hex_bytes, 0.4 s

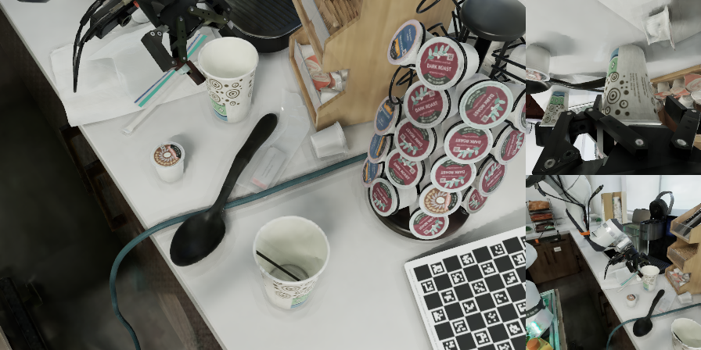R -66 632 630, 64 64 -43, 55 1 83, 88. Camera 719, 0 83 56, 100 1 0

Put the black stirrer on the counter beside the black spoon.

62168B77F7699DD66B0C6
